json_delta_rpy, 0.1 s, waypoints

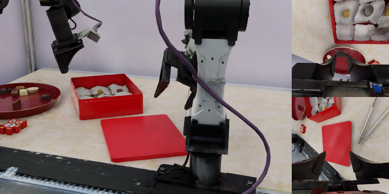R 235 -182 113, 40 62 -68, 45 -78 -44, 86. L 431 242 113, 20 -20 -96, -85 -53 -6, 37. Camera -683 -397 435, 90 28 -32, 30 -95 0

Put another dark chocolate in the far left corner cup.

{"right": {"position": {"x": 0.7, "y": 0.4, "z": 0.5}, "rotation": {"roll": -0.1, "pitch": 0.0, "yaw": 0.1}}, "left": {"position": {"x": 7.6, "y": -27.2, "z": 11.1}, "rotation": {"roll": 9.7, "pitch": -1.0, "yaw": -2.4}, "grip": 0.14}}
